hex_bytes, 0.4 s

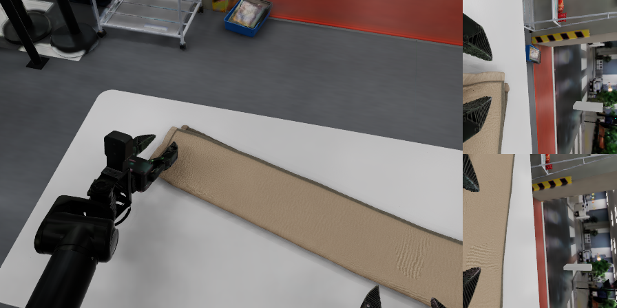R 306 721 213, 17 28 94, 98 7 -20, 93. L -167 796 590, 35 34 87, 93 0 -37, 50. Camera 831, 0 82 57, 100 0 0

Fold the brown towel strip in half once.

800800800800800800000788812832800800800774
